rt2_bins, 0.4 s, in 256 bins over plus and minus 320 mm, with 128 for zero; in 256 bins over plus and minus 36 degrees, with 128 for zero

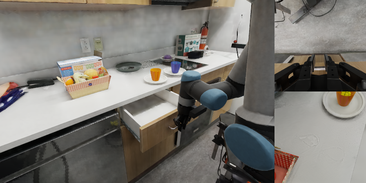R 331 -41 86, 4 -1 -100, 28 96 0, 21. Camera 148 513 583, 58 -67 -45, -77 -63 -5

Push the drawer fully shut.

0 135 126 128 126 123 128 192
